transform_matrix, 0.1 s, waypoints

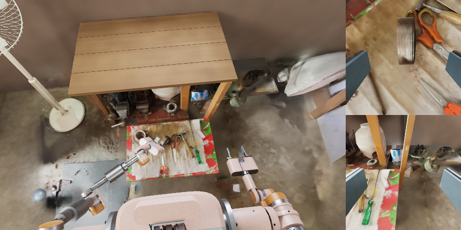R 375 -399 346, 94 2 -35, 2 -100 0, 78. L 546 42 140, 42 -40 -81, -69 -72 -1, 78. Camera 1 -23 1516, 48 -3 -88, -10 -99 -2
right matrix: 0.354 0.017 0.935 0.375 0.002 -1.000 0.017 -0.399 0.935 -0.004 -0.354 0.346; gripper: 0.078
left matrix: 0.584 -0.692 0.424 0.546 -0.568 -0.722 -0.396 0.042 0.580 -0.010 -0.815 0.140; gripper: 0.078

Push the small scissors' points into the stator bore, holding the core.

right matrix: 0.523 0.028 0.852 0.385 -0.154 -0.980 0.126 -0.303 0.838 -0.197 -0.508 0.255
left matrix: 0.582 -0.694 0.425 0.544 -0.568 -0.720 -0.399 0.039 0.582 -0.009 -0.813 0.139
